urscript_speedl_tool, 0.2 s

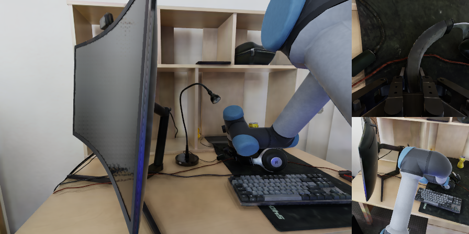R 306 341 782, 30 83 47, 95 -27 -13, 20. Camera 375, 0 18 98, 100 1 0

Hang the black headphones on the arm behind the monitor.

speedl(in_tool([0.004, 0.005, -0.014, 0.00, -0.04, -0.01]), a=5)
rq_move(254)
